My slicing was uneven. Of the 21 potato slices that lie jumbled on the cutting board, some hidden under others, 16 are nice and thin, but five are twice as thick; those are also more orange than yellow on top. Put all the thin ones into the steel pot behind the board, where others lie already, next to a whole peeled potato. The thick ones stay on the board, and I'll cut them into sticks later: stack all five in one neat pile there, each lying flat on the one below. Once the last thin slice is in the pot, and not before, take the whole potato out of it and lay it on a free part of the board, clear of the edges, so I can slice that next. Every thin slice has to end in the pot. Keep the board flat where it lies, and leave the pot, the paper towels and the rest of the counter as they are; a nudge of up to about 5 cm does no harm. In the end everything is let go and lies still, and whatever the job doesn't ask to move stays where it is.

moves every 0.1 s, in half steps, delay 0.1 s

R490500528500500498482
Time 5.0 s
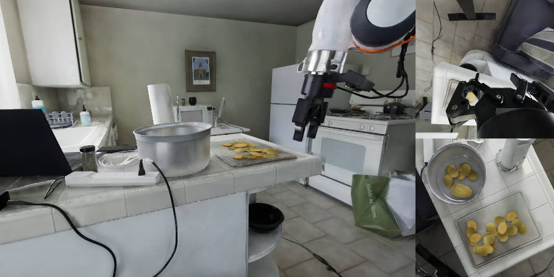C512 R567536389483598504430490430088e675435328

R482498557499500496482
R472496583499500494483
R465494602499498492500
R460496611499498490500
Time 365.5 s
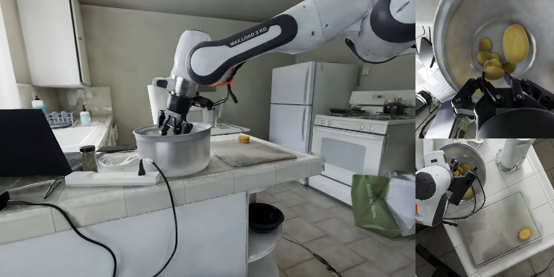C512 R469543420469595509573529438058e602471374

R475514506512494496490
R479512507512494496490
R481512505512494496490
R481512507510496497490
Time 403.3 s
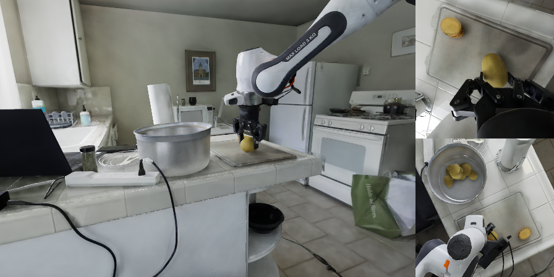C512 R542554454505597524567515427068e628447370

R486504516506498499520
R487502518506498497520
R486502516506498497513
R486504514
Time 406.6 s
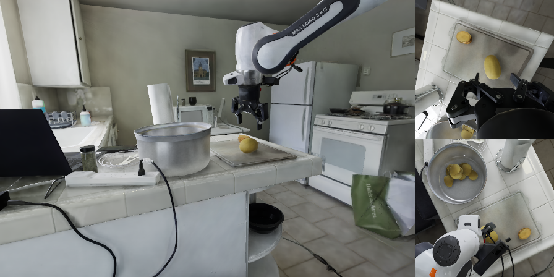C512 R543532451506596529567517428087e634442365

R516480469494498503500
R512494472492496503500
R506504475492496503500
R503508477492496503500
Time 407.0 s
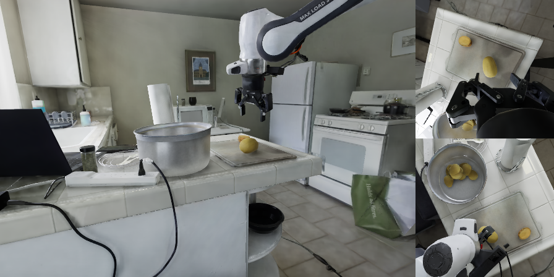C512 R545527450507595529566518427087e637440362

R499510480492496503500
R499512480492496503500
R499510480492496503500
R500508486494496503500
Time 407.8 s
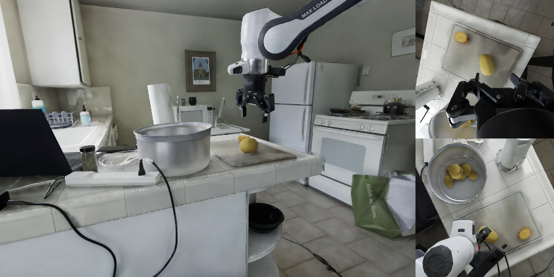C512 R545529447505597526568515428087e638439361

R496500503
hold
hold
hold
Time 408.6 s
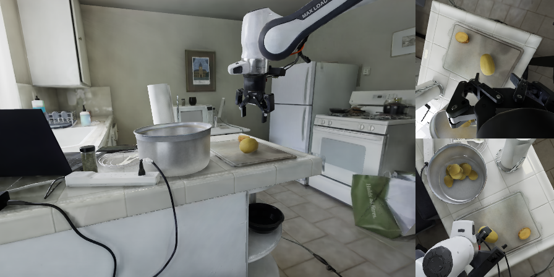C512 R545529447505596526568516428087e638439361

hold
hold
hold
hold
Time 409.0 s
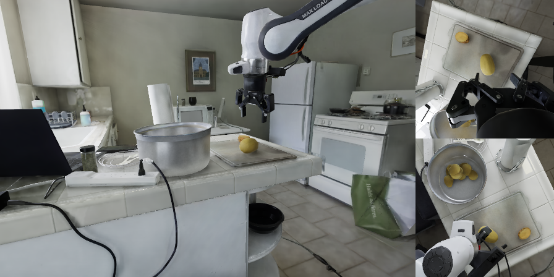C512 R545529447505596526568516428087e638439361

hold
hold
hold
hold
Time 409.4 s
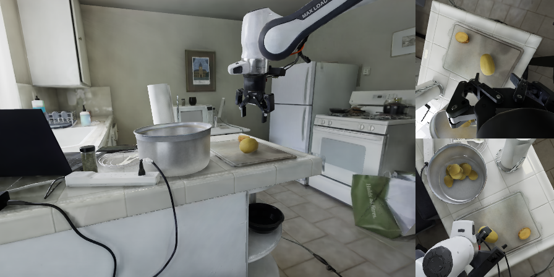C512 R545529447505596526568516428087e638439361

done
